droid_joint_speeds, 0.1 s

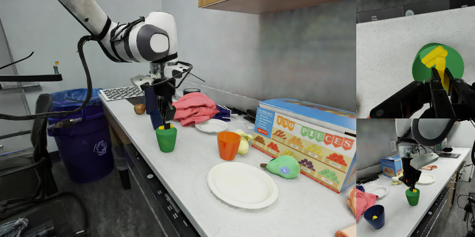R joints 13 7 -1 -123 0 130 34, 544 123 99, 0 0 -100, 35 94 0, 11. Camera 178 -342 357, 63 69 -37, 73 -68 -1

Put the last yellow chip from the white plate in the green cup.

[0.00, 0.05, 0.00, -0.02, 0.00, 0.07, 0.00, 0.99]
